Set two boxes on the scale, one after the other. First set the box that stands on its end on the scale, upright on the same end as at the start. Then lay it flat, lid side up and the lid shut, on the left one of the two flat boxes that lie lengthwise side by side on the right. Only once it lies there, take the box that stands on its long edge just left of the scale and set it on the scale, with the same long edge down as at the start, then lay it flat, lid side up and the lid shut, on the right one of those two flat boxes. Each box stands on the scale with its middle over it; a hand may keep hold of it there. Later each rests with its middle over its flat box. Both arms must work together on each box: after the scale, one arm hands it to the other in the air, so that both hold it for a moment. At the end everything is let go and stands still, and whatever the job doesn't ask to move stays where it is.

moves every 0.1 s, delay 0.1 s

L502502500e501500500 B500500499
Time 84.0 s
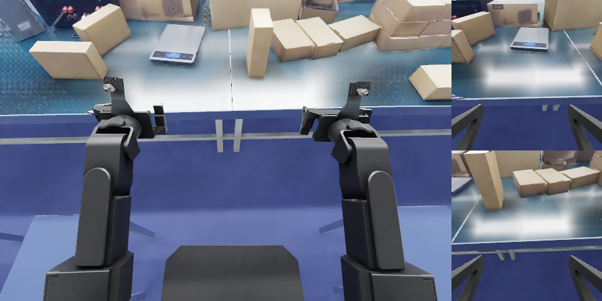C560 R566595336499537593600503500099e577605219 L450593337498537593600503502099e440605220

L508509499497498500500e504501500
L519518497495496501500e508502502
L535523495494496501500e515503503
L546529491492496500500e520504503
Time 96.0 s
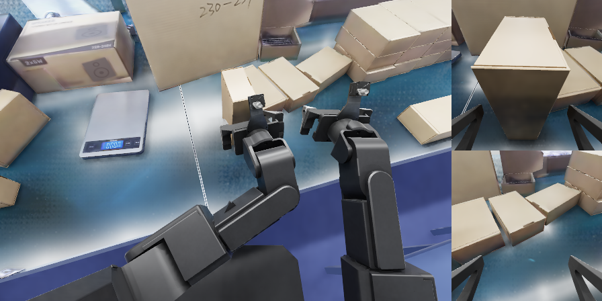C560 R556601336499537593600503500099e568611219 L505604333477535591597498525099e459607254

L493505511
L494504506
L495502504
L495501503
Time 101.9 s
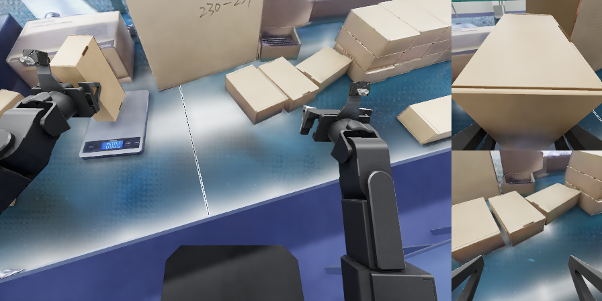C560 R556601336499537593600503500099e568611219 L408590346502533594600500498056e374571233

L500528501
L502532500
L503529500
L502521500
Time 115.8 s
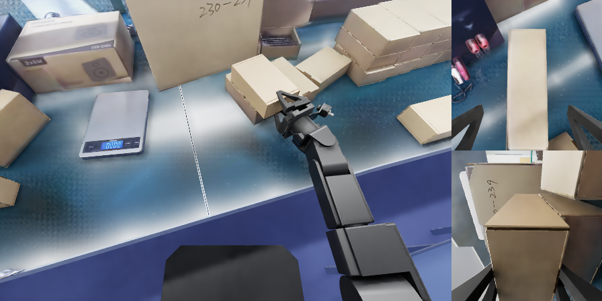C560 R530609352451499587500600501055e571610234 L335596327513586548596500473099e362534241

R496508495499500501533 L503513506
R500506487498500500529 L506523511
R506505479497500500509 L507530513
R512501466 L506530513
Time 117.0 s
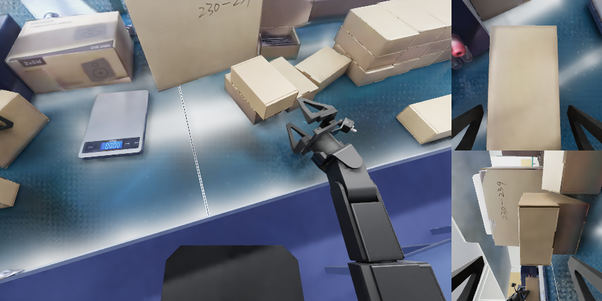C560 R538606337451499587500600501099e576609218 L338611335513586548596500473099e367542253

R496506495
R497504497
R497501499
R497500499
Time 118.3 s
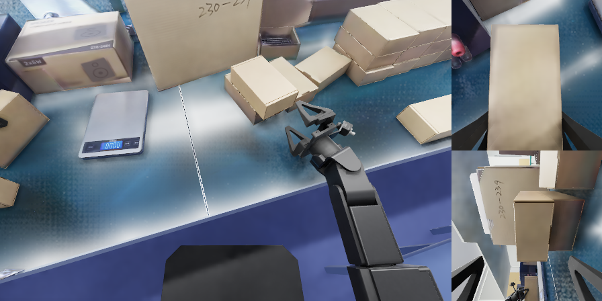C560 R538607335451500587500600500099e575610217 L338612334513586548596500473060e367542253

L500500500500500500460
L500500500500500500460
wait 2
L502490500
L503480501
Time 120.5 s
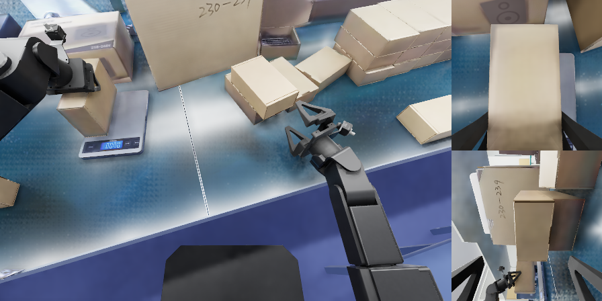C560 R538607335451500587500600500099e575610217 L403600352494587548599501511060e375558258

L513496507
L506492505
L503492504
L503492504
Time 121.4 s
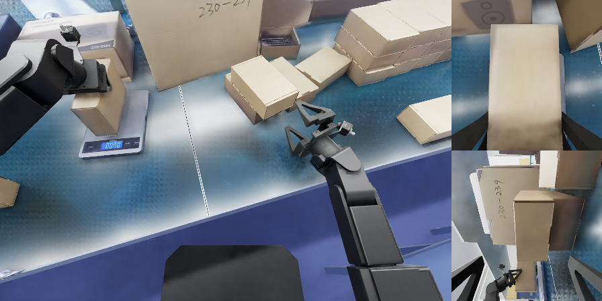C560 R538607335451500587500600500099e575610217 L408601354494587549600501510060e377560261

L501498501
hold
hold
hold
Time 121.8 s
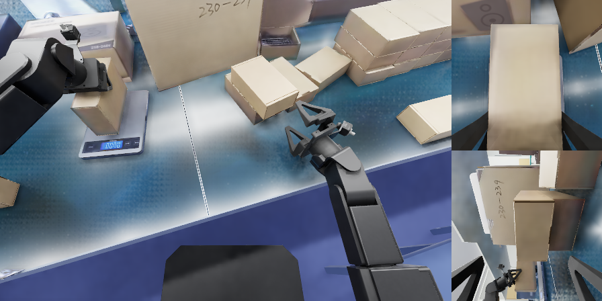C560 R538607335451500587500600500099e575610217 L408600354495587550600501509060e377560261

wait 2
L500506500
L500512500
L500520499
L499526497498499499490
L496526495497499499490
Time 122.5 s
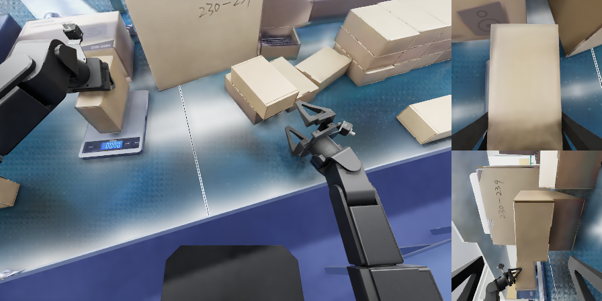C560 R538607335451500587500600500099e575610217 L410601356496585552600500508060e378561262

L495520495497499499490
L495513497
L497509497
L498508497
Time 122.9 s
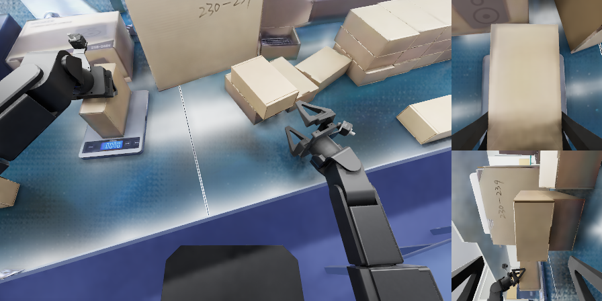C560 R538607335451500587500600500099e575610217 L409606355495586552600500509060e379563261

L498508497
L498508496
L498508496
L499506497
L499506498
L499505498
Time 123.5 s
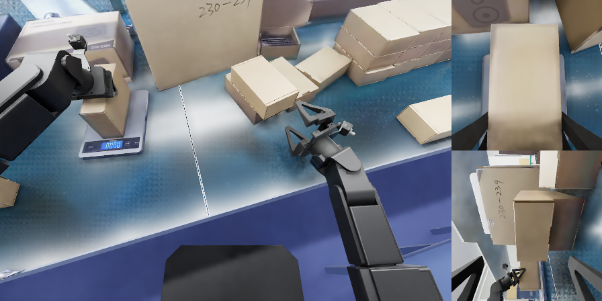C560 R538607335451500587500600500099e575610217 L409606355496586551600499509060e379563261

L499505497
L499505498
L499505498
L499505498
L499504498
L499504498
L499504498
L499504498
L500504498
L500504498
L500503498
L500503498
L500503498
L500502498
L500503498
L500503498
L500503498
L500502498
L500502498
L500502498
R496498499500499500500 L502493497
R492496497 L504484496500500500490
R485490495501498500500 L511469496502499497490
R478487492501496501500 L516457497505499494490
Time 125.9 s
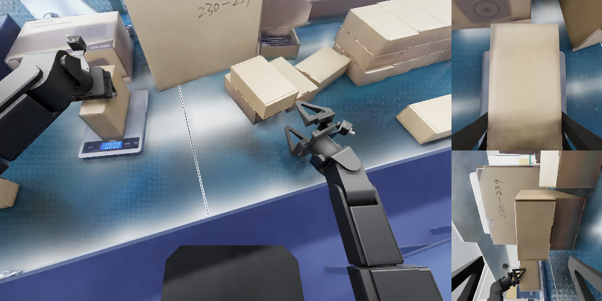C560 R536606335451500587500600500099e575610217 L409606353496587548599498512060e379563260

R475485491501496501500 L523452500511498488490
R475484491501496500500 L526452501515496483490
R474483491501496500500 L531462499516495480490
R474482491501496500500 L538470497516494477490
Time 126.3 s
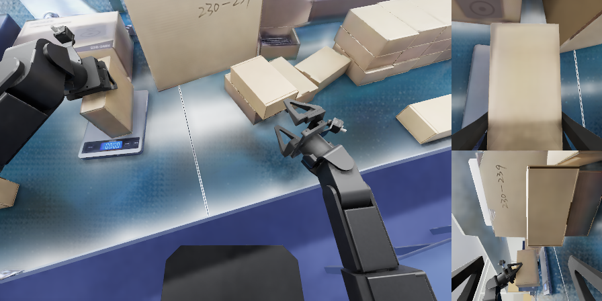C560 R527601332446500584500600499099e572610217 L415597350507583555596480519060e379566257

R474482490501496500500 L544473498516494475490
R474482490501496500500 L542471500517494475490
R475482492501496501500 L538469503517493476490
R474482493501496501500 L537468504517493476490
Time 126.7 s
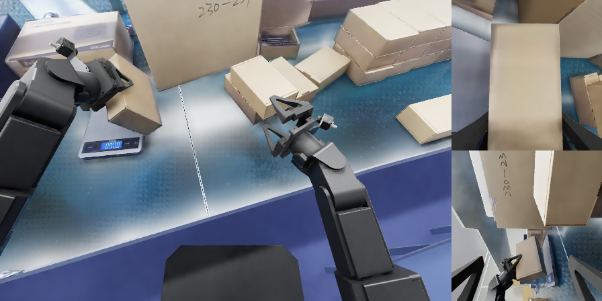C560 R518596329442501582500600499099e569611218 L430595348525569569581446525060e388582250

R474483496501496500500 L537469504517493475490
R473481498502496500500 L536469503517492475490
R473479502503496500500e485503516 L534469503516492475490
R472479503503496501500 L533469502516492475490
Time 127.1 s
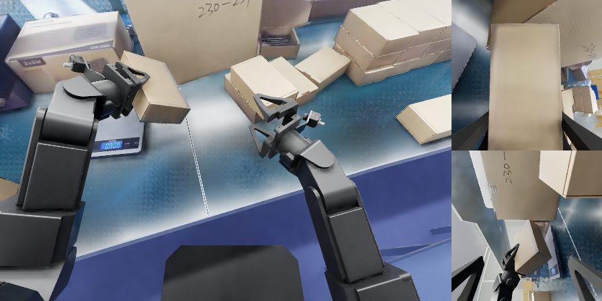C560 R508592326439502579501600498099e565612220 L444592348535546582555419522060e408599243

R472481503502497501500 L531469502517491476490
R472482503501496500500 L531470501516490476490
R474481503502496501500 L529472501514491477490
R476481503503497500500 L526471502514492478490
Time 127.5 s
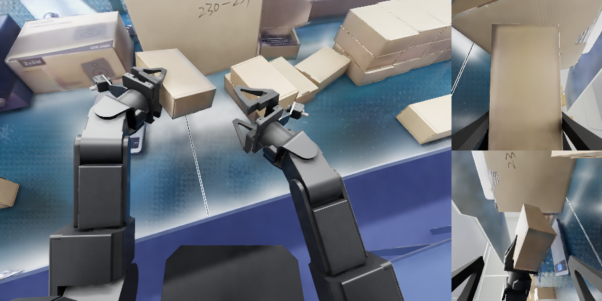C560 R498587327435502576501600498099e560613225 L458588348535520592522403512060e432610236

R481487502e500499518 L516476503512493484490
R486488501501498501500e505498517 L509482503509495488490
R493492500502497500500 L501484503506497494490e505500502
R500497502 L496484504504498498490e496499506
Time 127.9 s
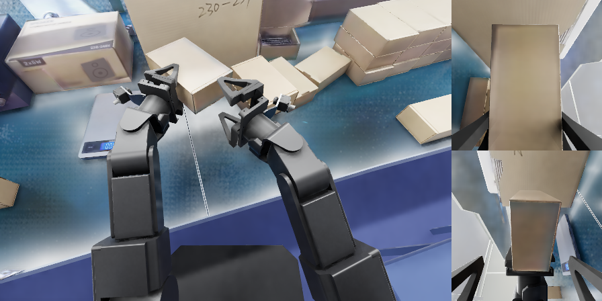C560 R491582327434501575499600499099e557612230 L466585347530503595501400503060e449613231

R502501501 L496481504505500501490
R502501501 L497480504505500501490
R503501502 L497480504505500501490
R503501502 L497480504505500501490
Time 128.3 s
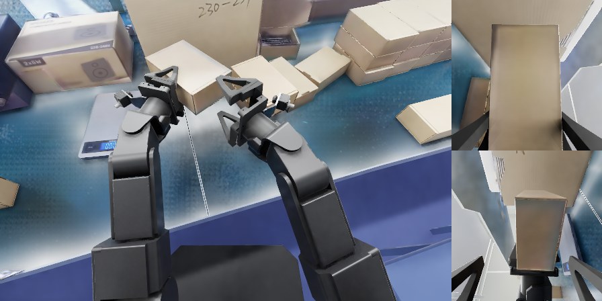C560 R490582327433500574499600499099e557612231 L465586347529504596499400504060e449613231

R502501502 L497479504505500501490
L499483502504499500490
L499491501
L501498500
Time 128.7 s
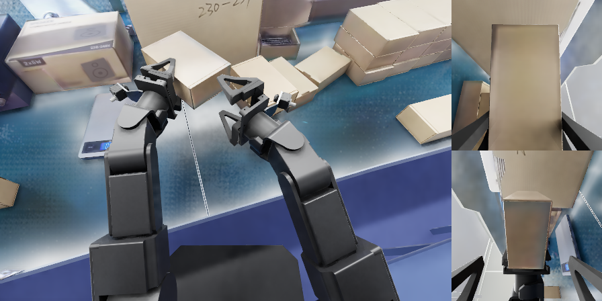C560 R491581328433500574500600500099e558612232 L465582348529500596500400500060e448612232

hold
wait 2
R496501505
R492501510499499500500
R486501518
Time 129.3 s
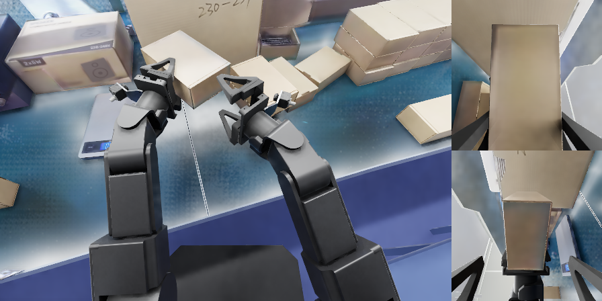C560 R491581329433500574501600501099e558612233 L465581348529500596500400500060e448612232

R482500523498498501500
R478500523498498502500e492495529
R478499520e493495527
R484503512
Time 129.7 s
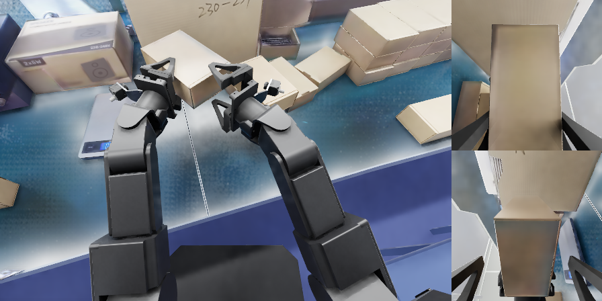C560 R485581337432500573500600500099e557611242 L465581348529500596500400500060e448612232

R491505508
R493503503498499501460
R493499501499499501460e498499504
R494497500500500502460
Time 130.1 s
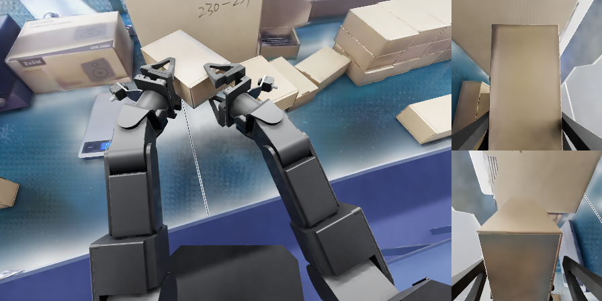C560 R483582340432502573501600499075e557610247 L465581348529500596500400500060e448612233

R495499499500499501460
R495502498499499500460
R496502498499500500460
R497502499499500500460
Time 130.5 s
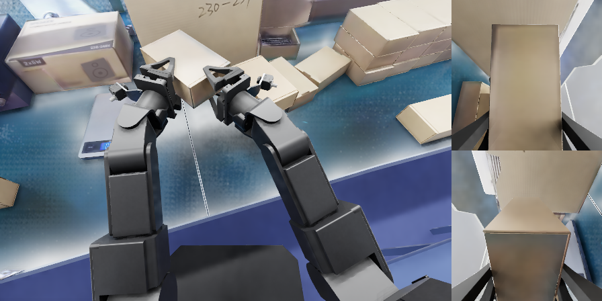C560 R483581340432501573501600500059e557609247 L464581348528500596500400500060e448612233

R496502498
R496502498
R496502498
R497501499
R497500499
R498501499
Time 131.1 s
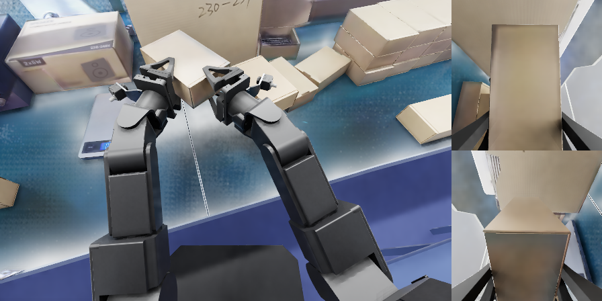C560 R483581340432501573501600499059e557609247 L464581348528500596500400500060e448612233

R498500499
hold
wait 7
L501500500500501500540
L501500500500501500540
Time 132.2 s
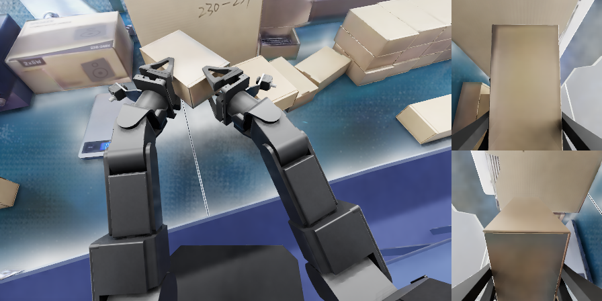C560 R482581340432501573500600499059e556609247 L464581348528500596500400500062e448612233

L501501500500501500536
R504495502 L498503500499499500516
R506493503 L497505500
R505494502 L497504500
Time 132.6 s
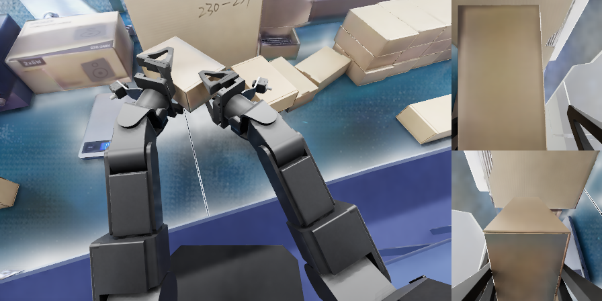C560 R480584340430503572501600497059e556609247 L465580348529499596500400498099e448612233

R505495501 L498504500
R504496501 L498503500
R514497504 L496504492
R525499508501502500490 L494503485
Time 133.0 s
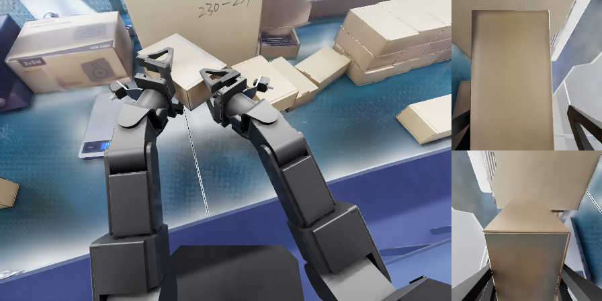C560 R481582340431502572501600498059e557609247 L465580348529499596500400499099e448612232

R544500514501505500490 L490503472e484501472
R558502518500506499490 L486503464e480501463
R568503521500507498490 L484503460500500503500
R570501523501507498490 L487500461
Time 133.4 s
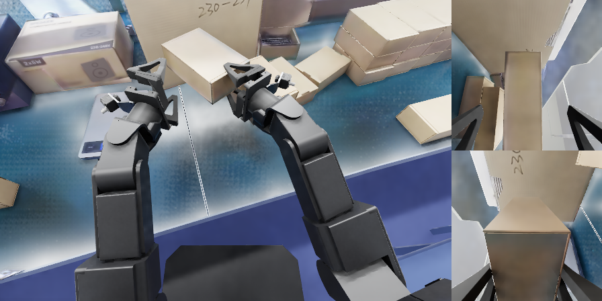C560 R497582345434501575499600498059e563609246 L462581338529499596499400499099e445613223

R570498524501507498490 L488500469
R570500526500507498490 L489500477
R571501526500507498490 L493499488e484497488
R572502526500507498490e524492504 L494500495e483498495
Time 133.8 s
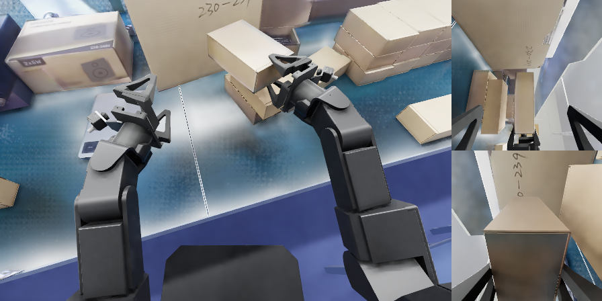C560 R522582352440500580499600499059e575607246 L459581328528498596498400499099e443612212

R571504526500507498490e521491505 L498502498499501503500
R569504527500508500490 L501502498
R564514525499506499490 L501501498
R559522523498505498490
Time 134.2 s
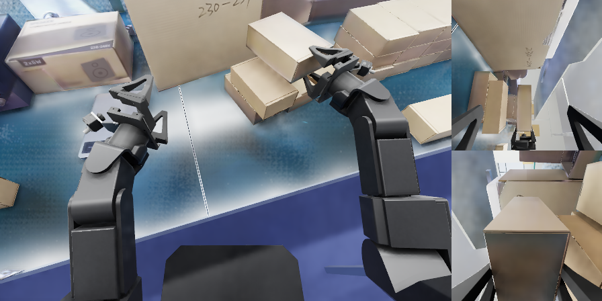C560 R546582361446499584499600501059e582604246 L458581327528499596500400499099e440612211

R543534518497503499490 L500502499
R532540513498502500490 L501502499e491499498
R517542507497502500490 Le491499499
R509541503497502500490 L500502499
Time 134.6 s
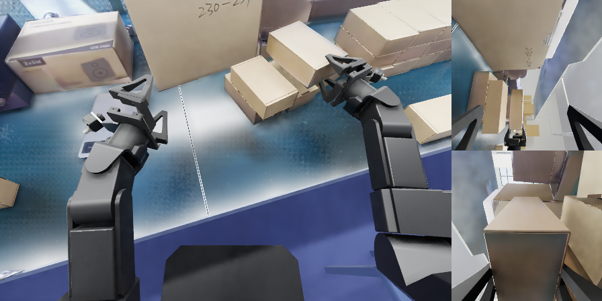C560 R559593366448499585500600501059e587602247 L458581327529499596500400499099e438612211

R502532499
R499530498496500500490
R496519499497500500490
R498511500e493503500
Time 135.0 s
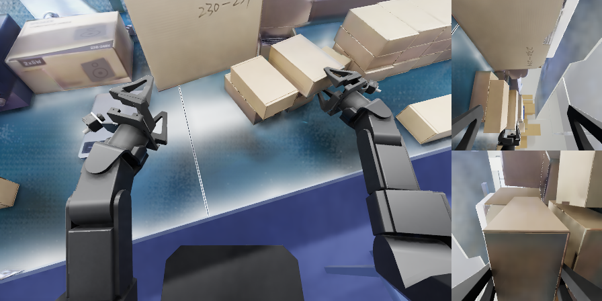C560 R562601366449499586500600501059e586602247 L458581327529500596500400500099e437611211

R499504501e495502501
R500502502
R502501501
R503502501
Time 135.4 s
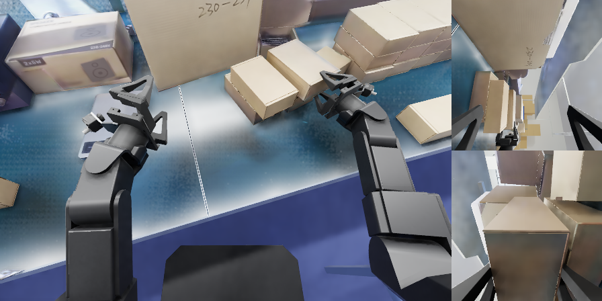C560 R560604365449501586501600499059e584603246 L458581327529500596500400500099e437611211

R502502501
R502501501
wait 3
R501502501
R500505501
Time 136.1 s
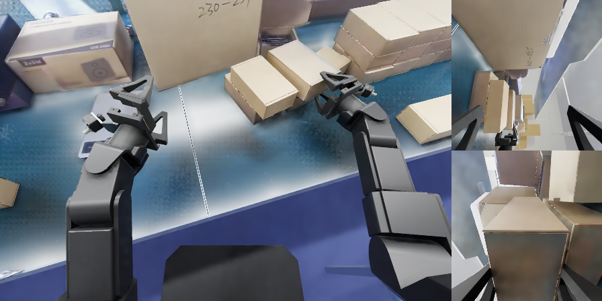C560 R561605365449501586500600499059e584603246 L458581327529500596500400500099e437611211

R500510501
R499513500
R498514500
R496513500500500501490
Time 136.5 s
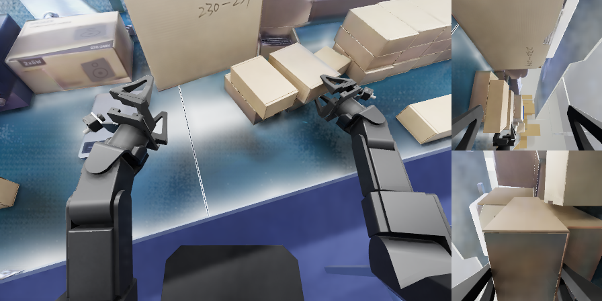C560 R562608365450501586501600499059e584603246 L458581327529500596500400500099e437611211

R495510500
R495508500
R496506500499500500530
R496504501499500500529
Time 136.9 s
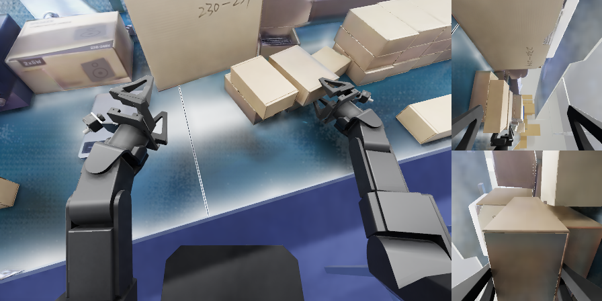C560 R562610365450500587500600501060e584603246 L458581327529500596500400500099e437611211

R495504500499499500526
R496505499499499500507
R496507499
R497507499
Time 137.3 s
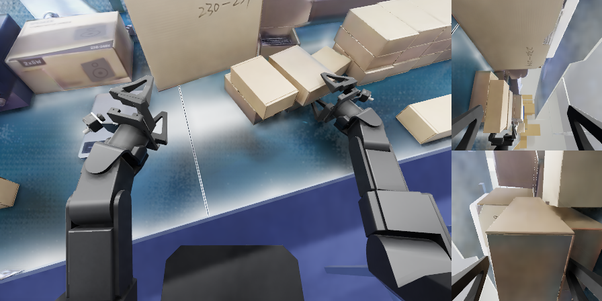C560 R562609366450499587500600501086e583603247 L458581327529500596500400500099e437611211

R497505499
R504501490
R509499482
R517494470
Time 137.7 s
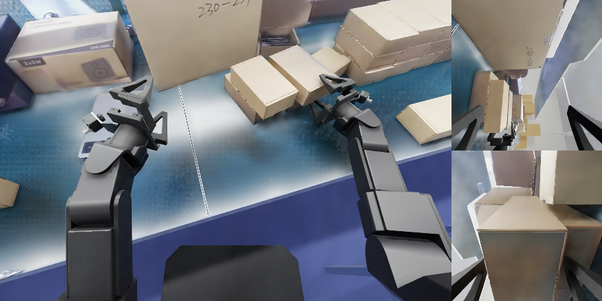C560 R561610365449500586500600500086e584604245 L458581327529500596500400500099e437611211

R524491463
R527488467501501498513
R522487475502501498513
R511489487502500499508
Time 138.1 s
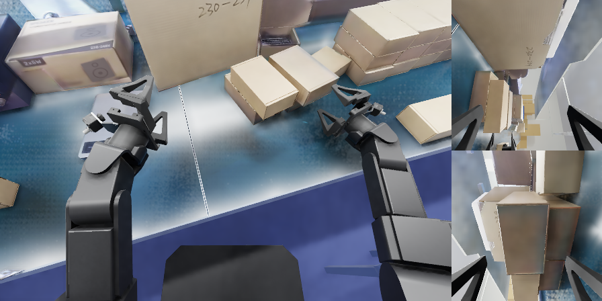C560 R567610353450501586499600498095e586605234 L458581327529500596500400500099e437611211

R506493494
R506496497
R506496498
R506496498
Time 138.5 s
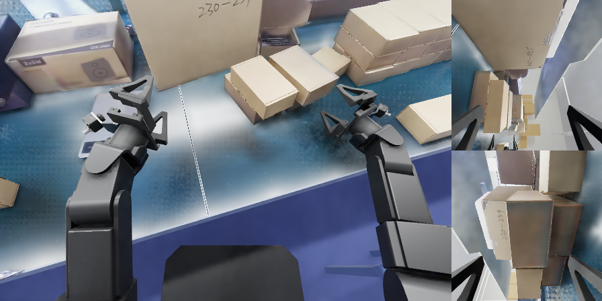C560 R567608351450500586499600499099e587605232 L458581327529500596500400500099e437611211

R506496498
R505498498
R503500498
hold
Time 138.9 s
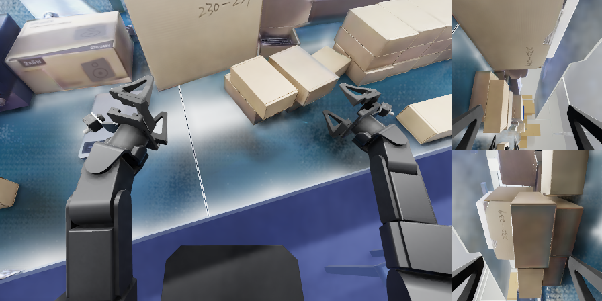C560 R569607351450500586500600500099e588604232 L458581327529500596500400500099e437611211

hold
hold
hold
hold
